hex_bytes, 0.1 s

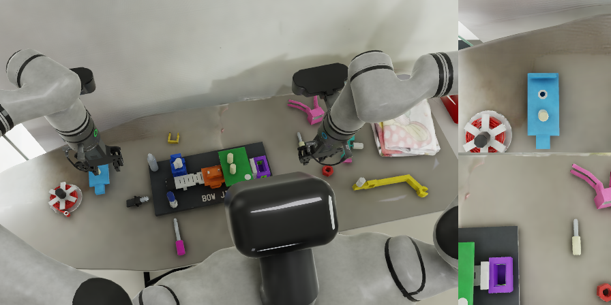R 180 737 386, -4 98 17, 97 0 22, 29. L -259 736 363, -2 100 8, 98 0 20, 38. Camera 870, 0 88 48, 100 0 0

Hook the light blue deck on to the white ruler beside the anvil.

8008008008008008008B280279B82E8097D58045CB
